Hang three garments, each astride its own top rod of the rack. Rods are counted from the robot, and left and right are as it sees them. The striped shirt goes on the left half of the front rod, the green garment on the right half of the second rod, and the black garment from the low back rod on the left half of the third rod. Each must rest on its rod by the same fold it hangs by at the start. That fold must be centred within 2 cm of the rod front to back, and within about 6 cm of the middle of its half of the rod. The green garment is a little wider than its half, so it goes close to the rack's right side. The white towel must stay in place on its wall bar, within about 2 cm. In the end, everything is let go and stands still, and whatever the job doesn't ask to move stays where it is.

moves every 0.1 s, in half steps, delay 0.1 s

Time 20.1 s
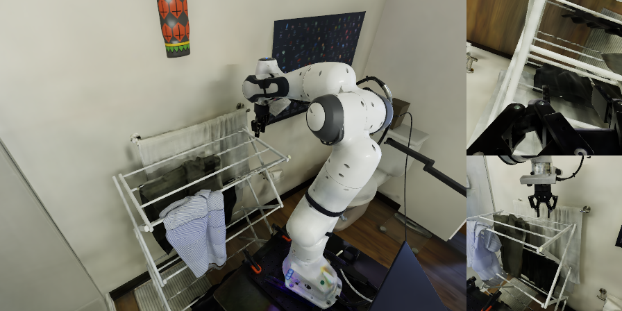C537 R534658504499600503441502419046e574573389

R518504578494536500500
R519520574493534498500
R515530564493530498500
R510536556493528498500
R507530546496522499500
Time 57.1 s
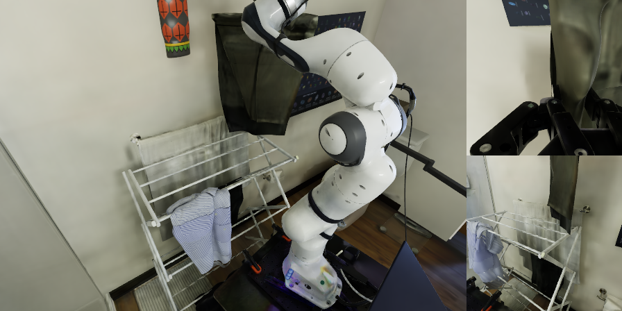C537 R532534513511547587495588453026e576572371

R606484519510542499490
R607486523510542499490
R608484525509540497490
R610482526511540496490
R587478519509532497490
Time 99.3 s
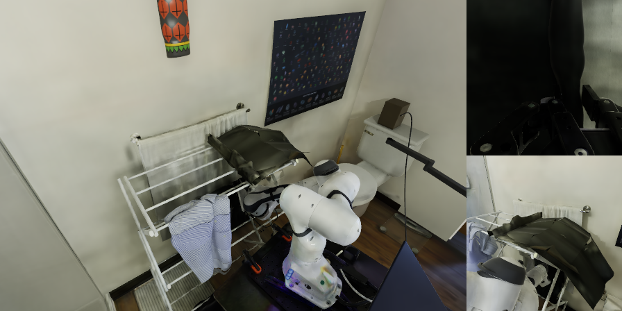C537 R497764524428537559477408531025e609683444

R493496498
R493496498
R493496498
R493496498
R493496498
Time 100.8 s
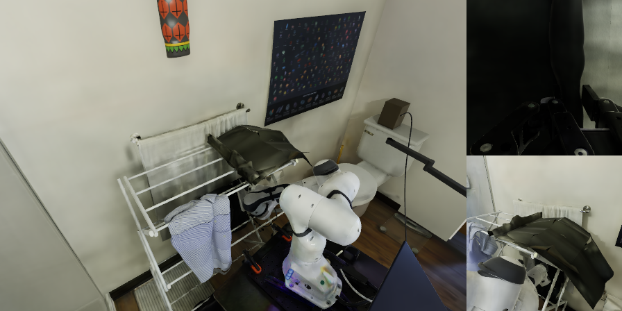C537 R497763524428537559478408531025e608683444

R499498496
R499498496
R499498496
hold
hold
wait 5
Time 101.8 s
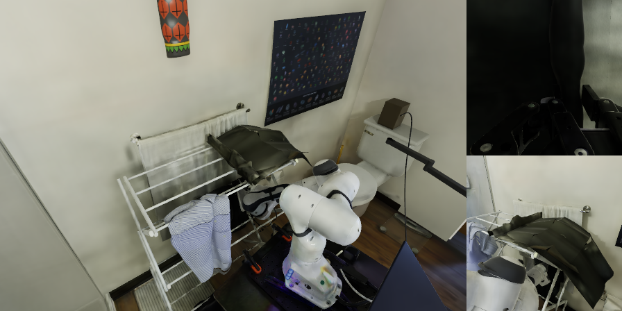C537 R496763524428537559478408531025e608683444

hold
R504498501
R504498501
R504498501
R509498497
R515498493
R520500489
R523498488
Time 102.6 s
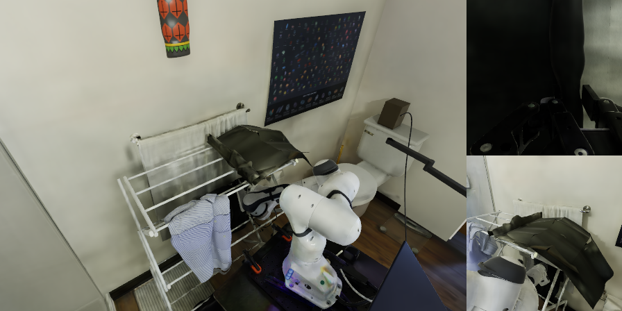C537 R495763523428537558478408531025e608683444

R530498488
R534500488
R533500493
R531502498
R530504502
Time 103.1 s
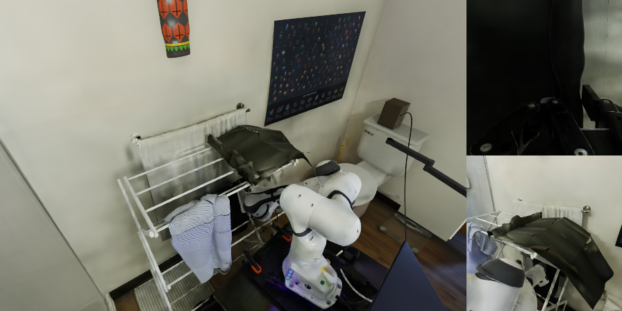C537 R496762520427537558478407530025e610683443

R529506505
R530508507
R530510507499506498490
R530510507499506498490
R528510509
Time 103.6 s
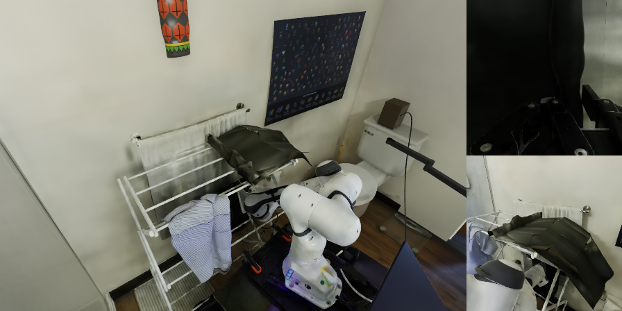C537 R496762520427536558478407530025e611683442

R524510509
R518510509
R511510507
R506510506
R506510506
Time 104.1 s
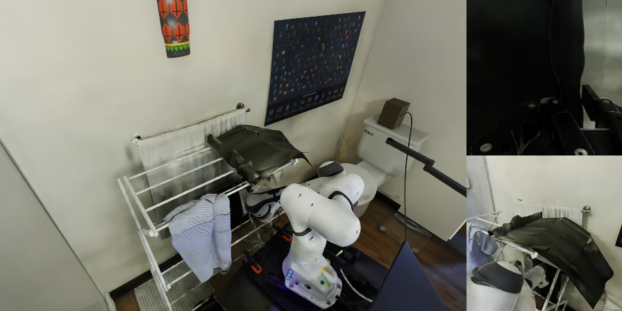C537 R499762520428536559478407530025e613683441

R504510505
R504510505
R501508504
R501508504
R501506504
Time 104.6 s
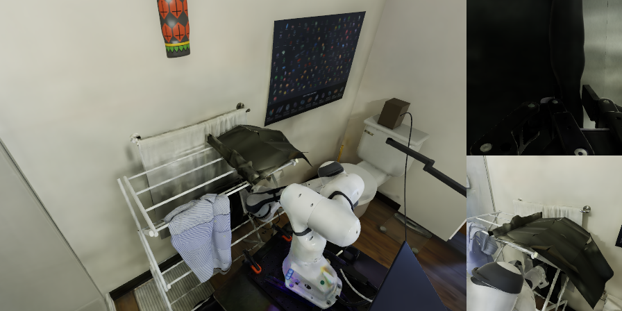C537 R500762521428537559478407531025e613683441

R499506503
R499504503
R498504501
R498504501
hold
hold
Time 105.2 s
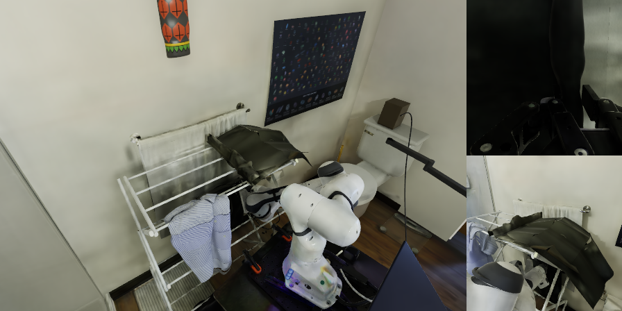C537 R500763521428537559477407531025e613683441

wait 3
R497500497
R497500497
R497500497
R506498492499498503490
R512496485
R512496485
R517492482496496501490
R522490478496494501490
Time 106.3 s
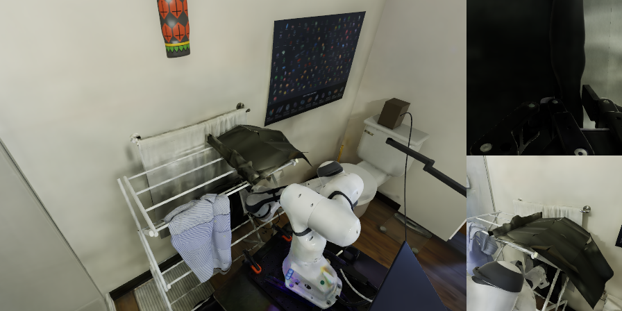C537 R500763521429537559477408530025e612683441

R526488477494494502490
R528486476494492500490
R529484473494490500490
R529482473493488498490
R524482477495488497490
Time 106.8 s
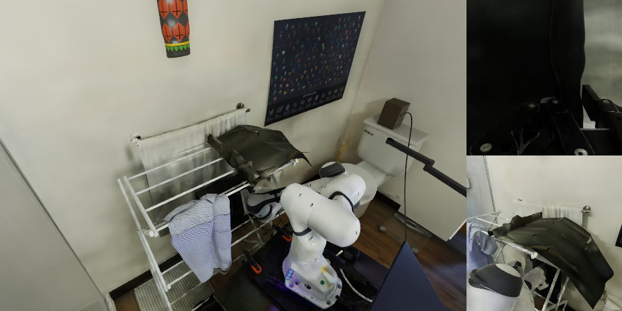C537 R502763519429537560479408533025e614683440

R519480481496486495490
R515480489498486494490
R512478492498486494490
R511476496498486494490
R511474496500486494490
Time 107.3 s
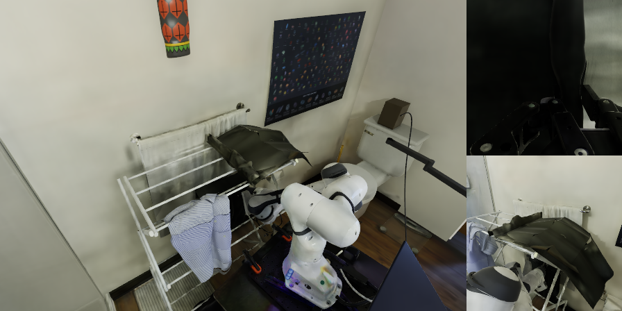C537 R503764517429538559480408535025e616683438

R515476499500486494490
R520478510501488491490
R530480521505490490490
R536482530507494489490
R537480536509496489490
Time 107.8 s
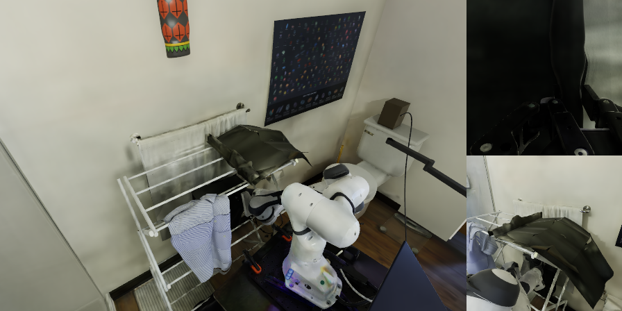C537 R500763512425538554481409537025e618683437

R538480538509498489490
R536482537507500489490
R529486530508500491490
R520492521504500492490
R510500511
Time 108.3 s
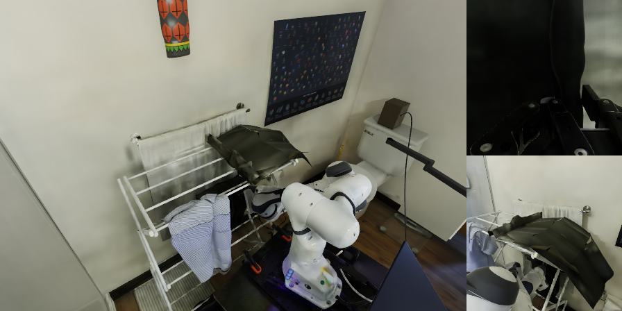C537 R504761516426539554477409534025e619680437

R501504502
R496506499
R495508497
R495508497
R495506497
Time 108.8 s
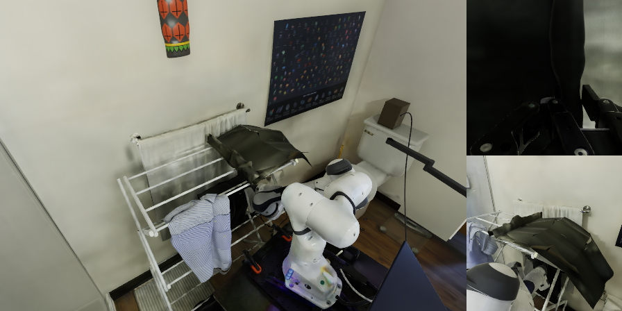C537 R505760517426540554476409534025e619677438

R497504499
hold
hold
hold
hold
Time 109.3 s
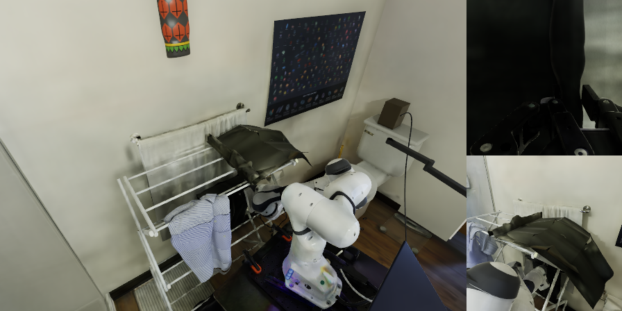C537 R505761517426540554476409534025e619677439

R509494489492498496490
R517488475484496491490
R523480463477492487490
R528472452471490482490
R535474442468488481490
R538482432464488481490e504350513
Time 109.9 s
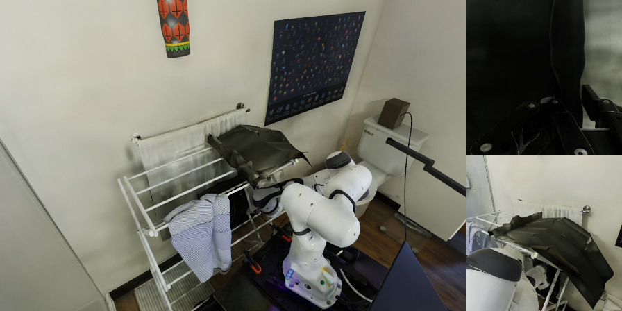C537 R507760515428548550471413541025e619668441

R541498423466490480490
R544510418466492480490
R546512411471496482490
R547510408473496484490
R550498405477498487490
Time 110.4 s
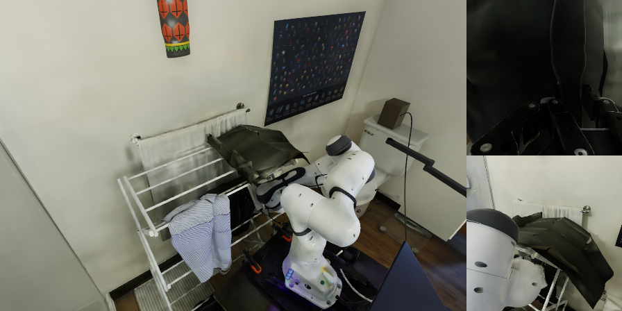C537 R513761505432562539461425553025e618649444

R554488404481500487490
R553468402487500492490
R557456394492502496490e545428445
R556438397e560432427
R553426400499502503490
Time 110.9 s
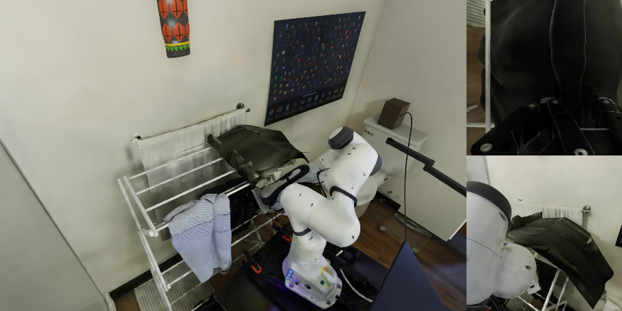C537 R521759492436569534457431558025e619637440

R553420402497500503490
R556420403494498502490
R557424407489496498490
R560430408481492494490
R548444423480490492490
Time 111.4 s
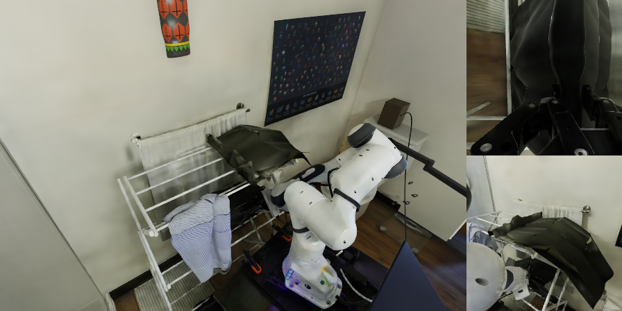C537 R532748478437569534458432560025e629626426

R550446422475490489490
R551448419470492487490
R543454426471494489490
R552450417468494486490
R557446407465494482490
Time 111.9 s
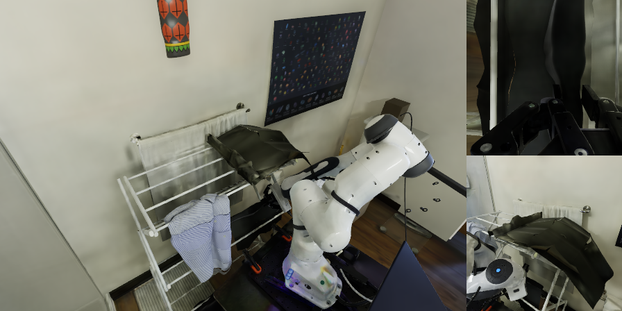C537 R541739469440577522451442566025e630608406

R560432395461494479490
R566426389460496475490
R564420383459498472490
R562418384459500472490e450470289
R555402393461502471490e459506292
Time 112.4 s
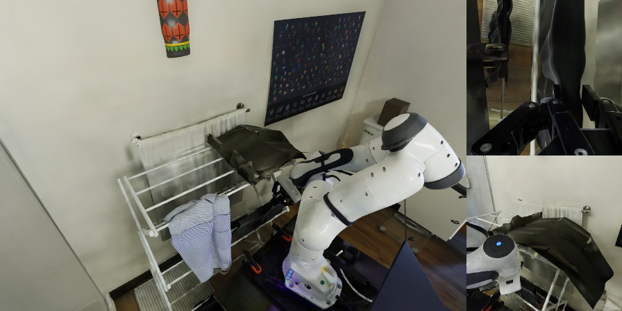C537 R552726455450587503442464573025e624594377

R548382406461504471490
R540358423466506474490
R536344433466508475490
R529332448471508476490
R523328461471506478490
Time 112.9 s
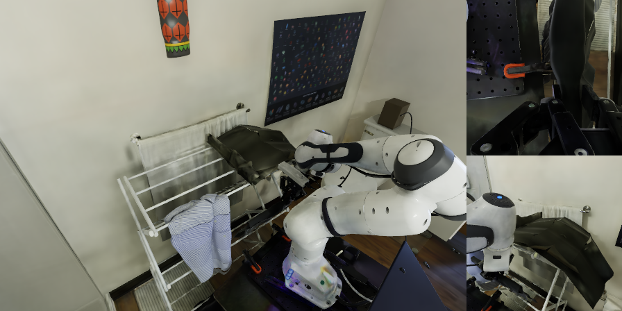C537 R560705441468593482438493578025e617594350

R515328470477506480490
R513328475477506482490e511512494
R508328478485506486490
R505328484490506491490
R503328484496506495490
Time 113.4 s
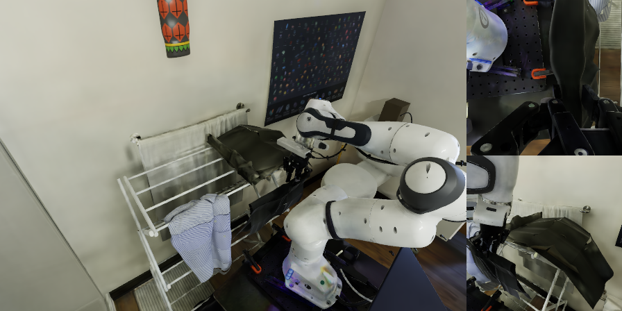C537 R561676439477593473439508579025e617597346

R503328484499506496490
R504328480502504499490
R504330480507504502490
R503330478509504503490
R505330477510504505490
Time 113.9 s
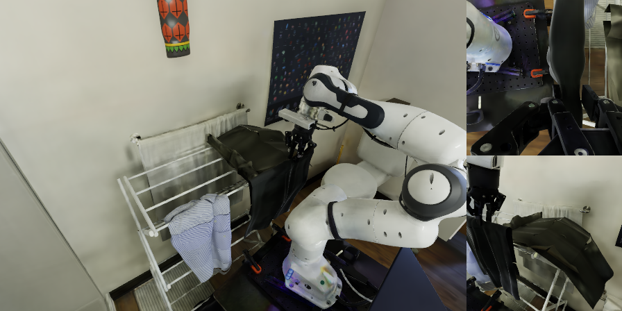C537 R560645441476594478440503580025e618597346

R504330475510504505490
R504330475510504505490
R504332475508504506490
R503332478508504504490
R497334480508504504490
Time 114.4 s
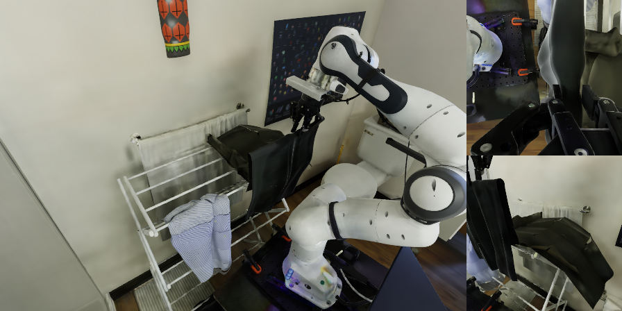C537 R559615440470595489440490579025e617597347

R491334480507504502490
R480336477507504502490
R470338474507504502490
R459342472508504504490
R454344469508506504490
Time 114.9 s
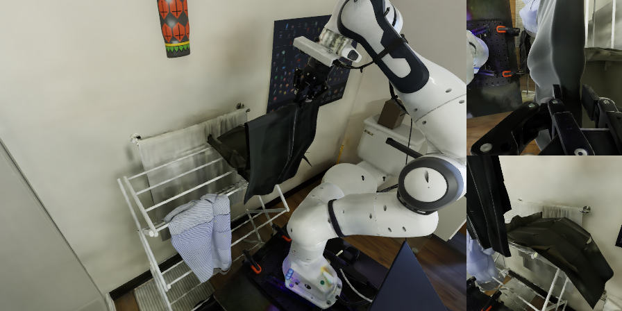C537 R555586438464593499441478577025e614591352

R443350469506506504490
R437354469506506504490
R428384474505504503490
R421412480504504501490
R419434485502504499490
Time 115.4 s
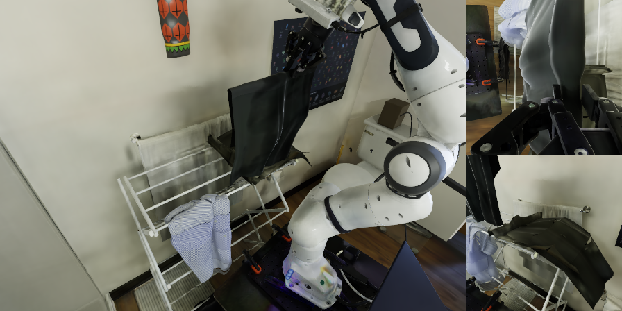C537 R542560434457590508443466575025e606584358

R444460489
R439472495500506500490
R430480498501506502490
R419484498501506504490
R410488497501506504490
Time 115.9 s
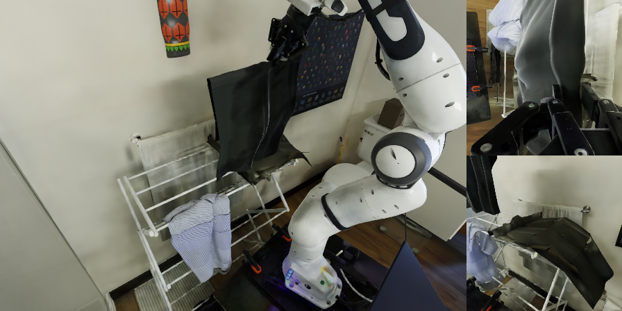C537 R529554433456589510443464573025e600580362

R404492497503508503490
R406496498503508503490
R406500498503506503490
R406502498501506504490
R409502499501506504490
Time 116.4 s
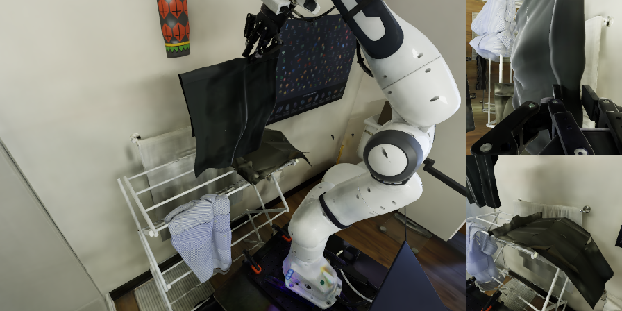C537 R511551433454587514444459572025e595578364

R407504500501506504490
R406504502501506504490
R410506503501506504490
R410510509501506504490
R410514516499506504490
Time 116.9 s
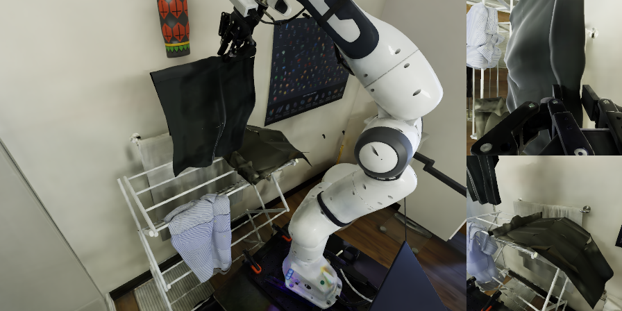C537 R493551434451585517445454570025e589575366

R419516517499506503490
R420520525498506501490
R420524531498506501490
R437520527498506501490
R441522532497506499490
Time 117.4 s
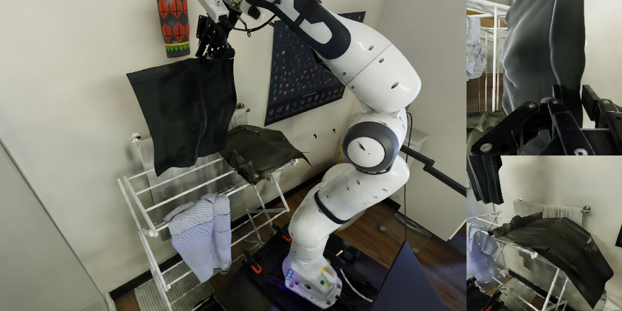C537 R476553438449584519446452569025e583574370

R443524538497508499490
R439528544497508499490
R436534547497508499490
R439544546497506499490
R445550544497506497490
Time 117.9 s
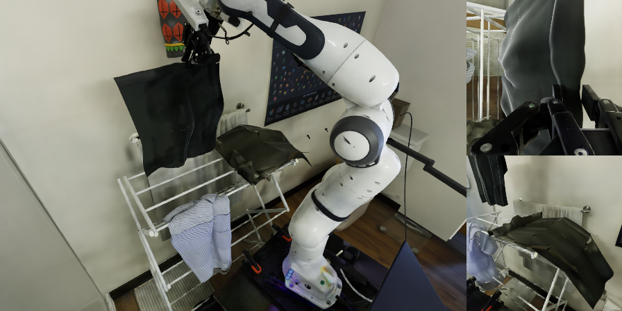C537 R464559444449584519446452569025e577572374

R466538530497506497490
R482544521495506497490
R494546513495506497490
R503548508495506497490
R506540504497506497490
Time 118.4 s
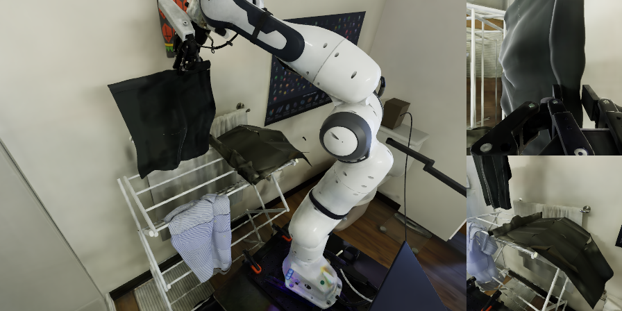C537 R457566450450585518446453570025e573572377

R511538501497504499490
R514534497
R516532497497504499490
R518532496497504499490
R518532496
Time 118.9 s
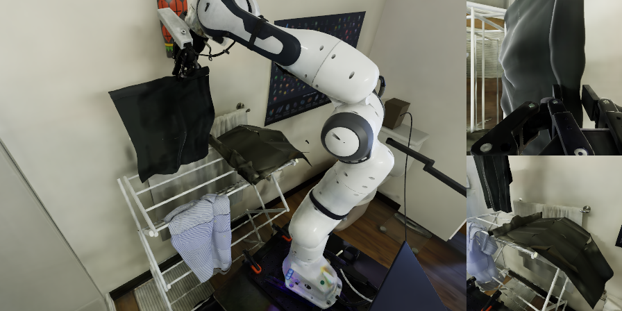C537 R455571450450585518446454571025e573572376

R518532496497504499490
R518532496
R518524496
R518518496
R518514496
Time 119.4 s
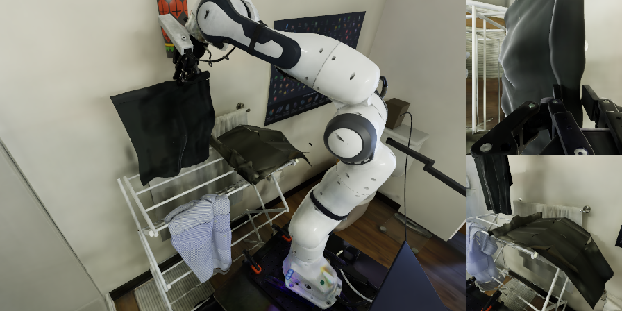C537 R455574450451585517446455571025e575572375

R518510496
R518510496
R516508497
R513506500
R507504502
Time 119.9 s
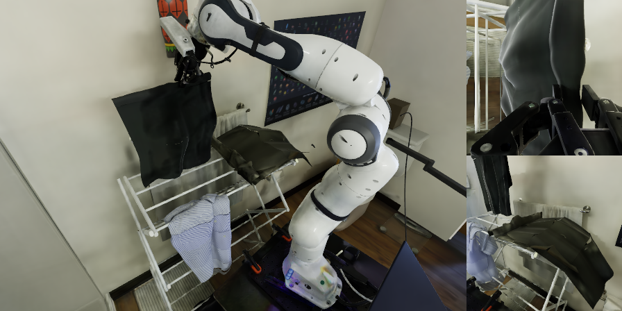C537 R457575449451586517446455571025e576572374

R503502503
hold
R496500501
R496498499
R496498499
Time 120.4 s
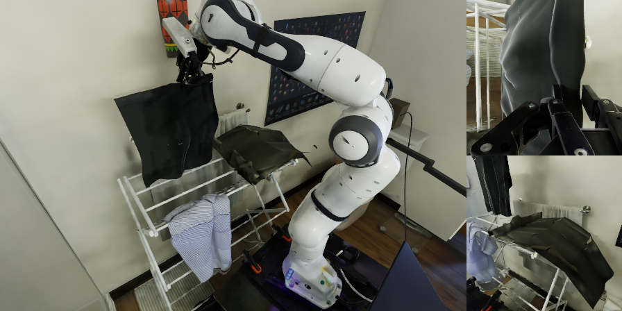C537 R458576450451586517447455572025e577572374

R496498499
hold
hold
hold
hold
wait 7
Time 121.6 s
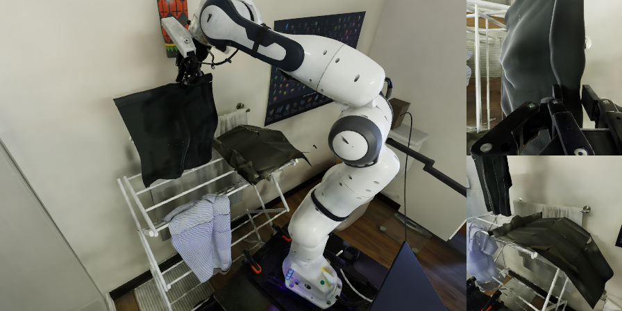C537 R458576450451585517447455572025e577572374

hold
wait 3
R509516489495500497490
R516530480492500494490
R518556477491500492490
R520578478491500492490
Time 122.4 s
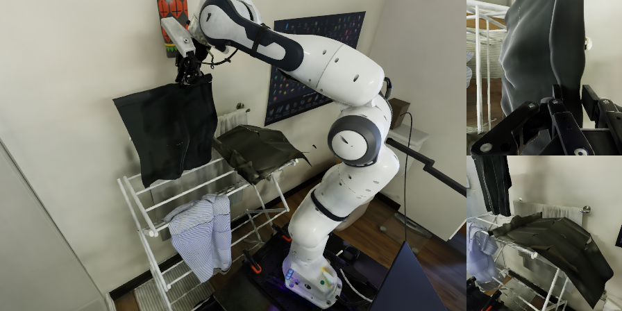C537 R457577449451586516447456573025e576572374

R519596481494500494490
R516604486494500496490
R509606495
R501604504496500499490
R491594522495498497490
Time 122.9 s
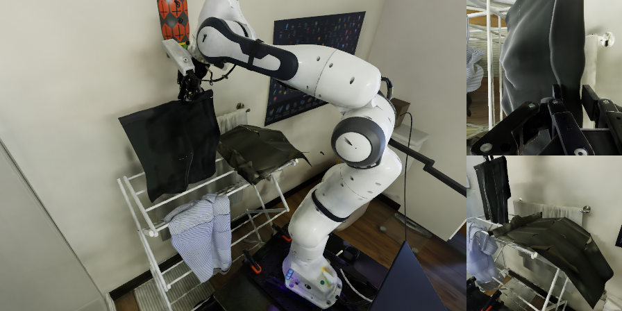C537 R457593449456589513446462575025e578572373

R479582539
R470572555495496497490
R462566561495496497490
R471548546
R470540542
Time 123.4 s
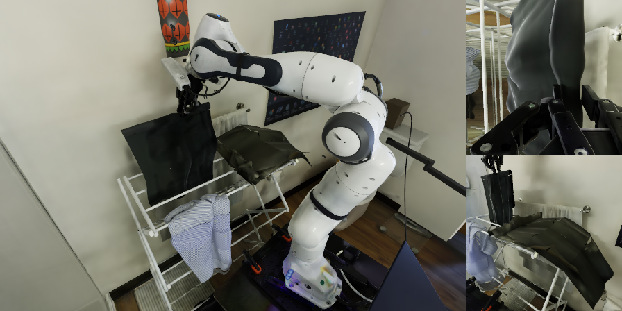C537 R453607456458590510446467577025e573572377

R472530537499494498490
R474526536499494498490
R481520530
R485522524
R491522516500494500490
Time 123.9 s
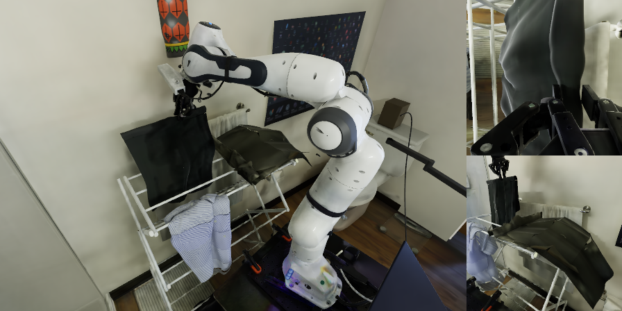C537 R448613462459591508446469578025e567572382

R493522511
R496520508
R498520507500494500490
R499520504
R499522504498494501490
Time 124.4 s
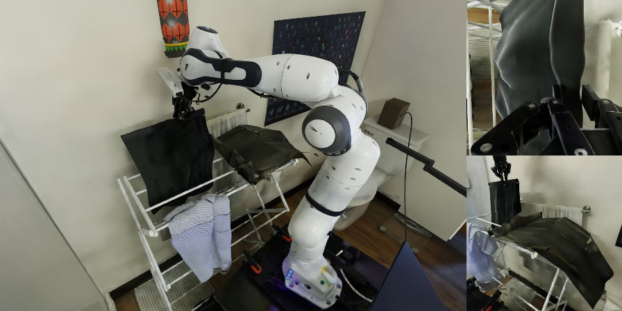C537 R446617464460591507445470578025e565572384

R501518504
R503514503
R503510501
R504506499
R504504499
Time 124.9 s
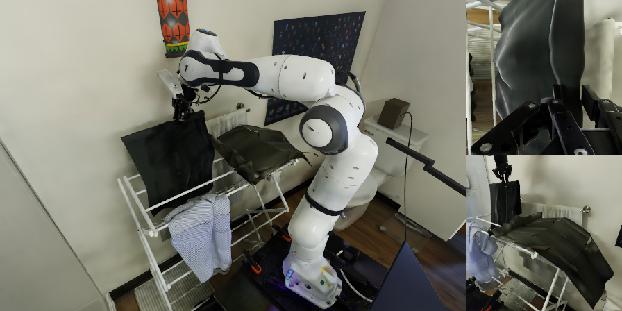C537 R446619465460592505445471578025e564572385

R504504499
R505504496
R503504495
R502502493
R502500493
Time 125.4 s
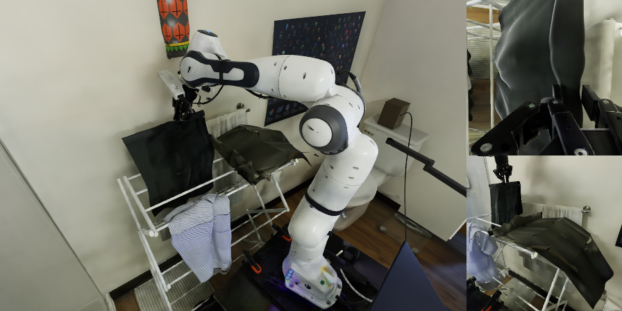C537 R446620466460591505443471577025e564572385

R503498495
R505496496
R504496499
hold
hold
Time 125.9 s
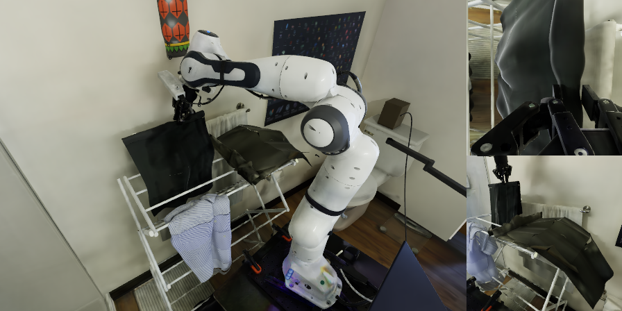C537 R446620465459591505443470577025e565572384

hold
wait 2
R500532500497502497490
R500562500494502494490
R498560501494502494490
R494574502492502494490
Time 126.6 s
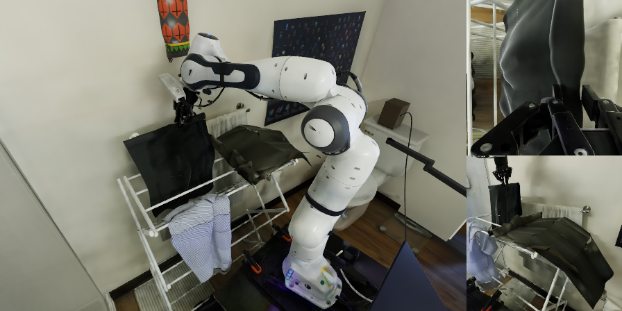C537 R447624464461592504443472577025e565572384

R492580503492500494490
R493564504492500496490
R496572501492500494490
R499578498489500493490
R499566496491498492490
